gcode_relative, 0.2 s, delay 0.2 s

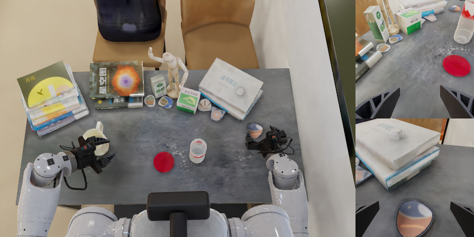R 397 -324 69, 83 13 -54, 16 -99 1, 89. L 313 258 155, 44 -64 -63, -84 -54 -3, 61. Camera 13 -9 1305, 34 1 -94, -1 -100 -2

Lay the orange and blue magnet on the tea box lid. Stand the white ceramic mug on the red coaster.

T1 G91 G1 X-3.2 Y-1.7 Z-1.3 A0.0 B0.0 C0.0 S89.8
T2 G91 G1 X0.3 Y10.4 Z-0.2 A0.8 B0.0 C1.1 S60.0
